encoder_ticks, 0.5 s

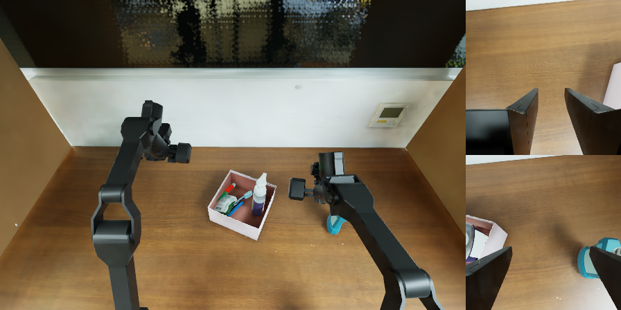R joints 3 81 66 -38 8 9, 374 -249 205, 60 -10 -79, -16 -99 1, 78. L joints 0 122 124 -68 3 5, 499 235 218, 41 -4 -91, -10 -99 0, 27. Camera -48 12 826, 68 0 -73, 0 -100 0
2083,2967,2796,1616,2139,2152,78,2049,3437,3463,1272,2077,2108,27

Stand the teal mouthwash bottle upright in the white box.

1890,2878,2738,1590,2112,2120,78,2049,3437,3463,1272,2077,2108,28
